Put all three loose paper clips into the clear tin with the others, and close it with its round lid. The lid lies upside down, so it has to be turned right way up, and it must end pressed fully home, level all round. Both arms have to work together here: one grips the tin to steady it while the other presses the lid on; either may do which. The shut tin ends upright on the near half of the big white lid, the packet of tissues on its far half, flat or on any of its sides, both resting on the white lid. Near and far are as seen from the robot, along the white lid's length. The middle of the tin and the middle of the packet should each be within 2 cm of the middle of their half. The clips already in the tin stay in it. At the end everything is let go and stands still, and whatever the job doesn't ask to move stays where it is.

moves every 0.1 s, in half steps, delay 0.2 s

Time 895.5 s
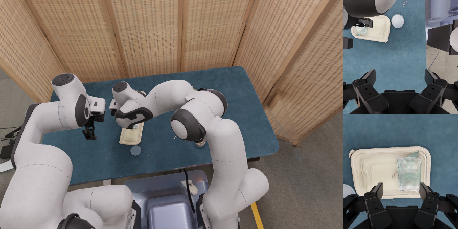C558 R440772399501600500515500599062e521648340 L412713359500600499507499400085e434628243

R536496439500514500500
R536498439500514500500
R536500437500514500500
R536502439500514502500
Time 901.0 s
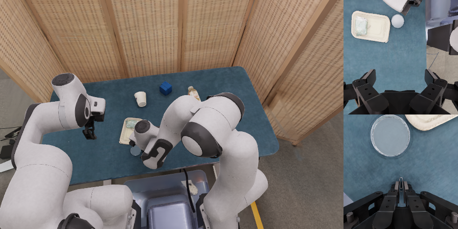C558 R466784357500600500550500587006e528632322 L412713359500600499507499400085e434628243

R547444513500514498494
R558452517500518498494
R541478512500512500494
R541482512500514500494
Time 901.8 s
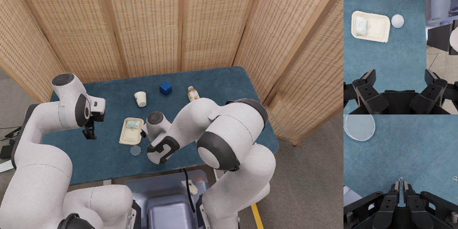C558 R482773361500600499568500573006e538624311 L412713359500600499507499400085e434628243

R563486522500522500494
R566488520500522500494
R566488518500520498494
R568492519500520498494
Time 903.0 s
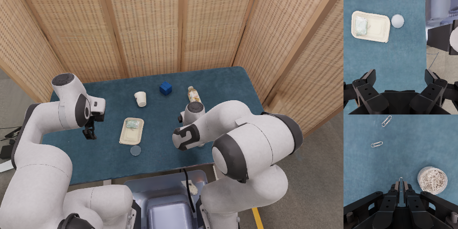C558 R524770372500600499595500532006e549621302 L412713359500600499507499400085e434628243

R529504510500510498494
R529504510500512500494
R538506514500510500494
R530506515502508500494
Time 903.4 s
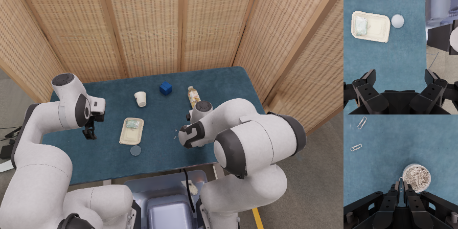C558 R532771374500600500598500522006e551621303 L412713359500600499507499400085e434628243

R511502508
R509504507500504500494
R511506506500504498494
R513508508500506498494
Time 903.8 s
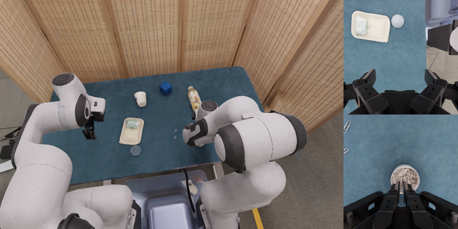C558 R537772375500600500599500517006e552621305 L412713359500600499507499400085e434628243

R511508508
R511506508500504500494
R513506508502506500494
R509504507
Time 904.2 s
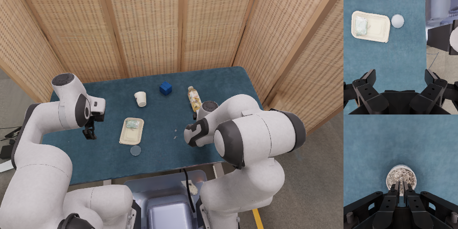C558 R539774376500600499599500514006e552622308 L412713359500600499507499400085e434628243

R503500505
hold
R501496504
R501496504
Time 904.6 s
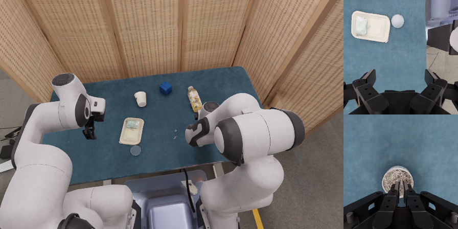C558 R541775376500600500599500511006e552622309 L412713359500600499507499400085e434628243

R501496504
hold
hold
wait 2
R500498500498500500514
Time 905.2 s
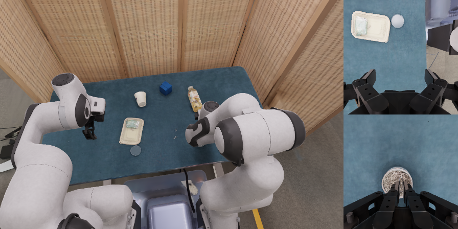C558 R541775377500600500599500511006e552622309 L412713359500600499507499400085e434628243

R500498500498500500510
R487484508500504500509
R474470514500510500500
R454472523500518500500
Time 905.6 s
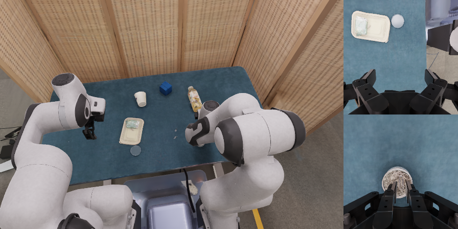C558 R541775377501600500599500511016e552622309 L412713359500600499507499400085e434628243

R445484530500522500500
R443502532498522500500
R445508532498522500500
R444508534498522500500
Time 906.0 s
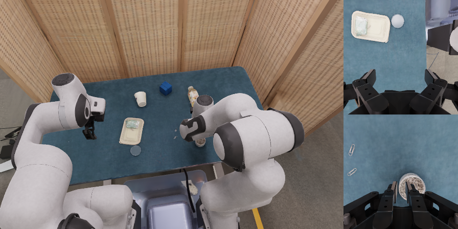C558 R531770382501600501600499497016e550622308 L412713359500600499507499400085e434628243

R443510532500522500500
R445516530500522500500
R447518530500522500500
R449526531498522500500
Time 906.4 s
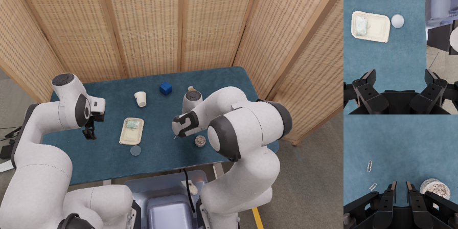C558 R520771389501600500598500480016e547624316 L412713359500600499507499400085e434628243

R451526531500520500500
R471518520500512500500
R480518513500510500500
R482520511500512500500
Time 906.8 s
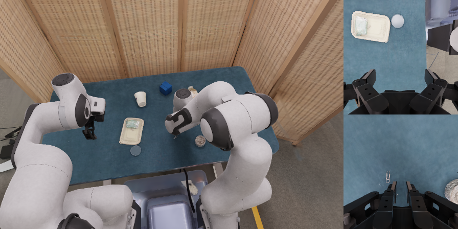C558 R509776395500600500594500466016e544629325 L412713359500600499507499400085e434628243

R476526514500510500500
R480522511500508500500
R493510507
R495510503
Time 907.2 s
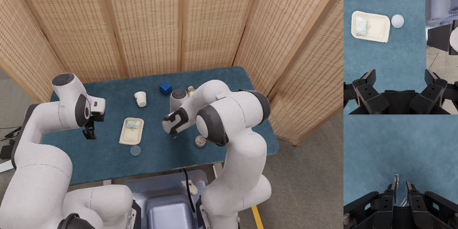C558 R506779397501600500591499459016e541631329 L412713359500600499507499400085e434628243

R495514503
R493518503500502500500
R495516505
R495514503
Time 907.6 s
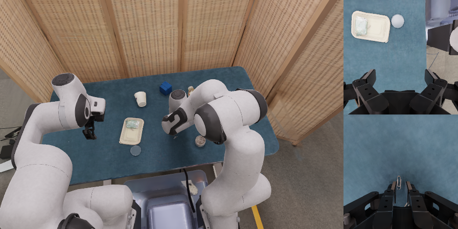C558 R505782398501600500590499457016e540633331 L412713359500600499507499400085e434628243

R495510503
R498508502
R498506502
R500504500
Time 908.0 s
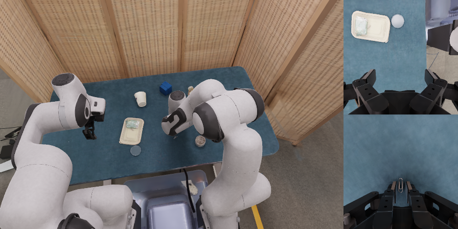C558 R504784398501600500590499457016e539634333 L412713359500600499507499400085e434628243

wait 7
R498504500500502502484
R498504500500502502484
R500504500500500500487
R498504500500500500494
